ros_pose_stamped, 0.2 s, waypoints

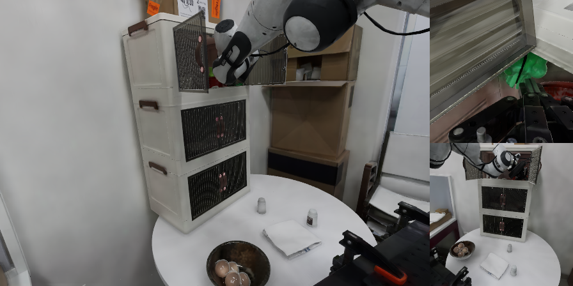R 916 -98 585, 63 -51 -58, -14 67 -73, 0. Camera 22 472 612, 86 -43 -29, -46 -88 -5
pose: {position: {x: 0.9162, y: -0.0977, z: 0.5852}, orientation: {x: -0.195, y: 0.868, z: -0.356, w: 0.285}}
gripper: {position: 0.0000}

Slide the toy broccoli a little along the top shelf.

pose: {position: {x: 0.9083, y: -0.0913, z: 0.6095}, orientation: {x: -0.223, y: 0.821, z: -0.396, w: 0.346}}
gripper: {position: 0.0004}
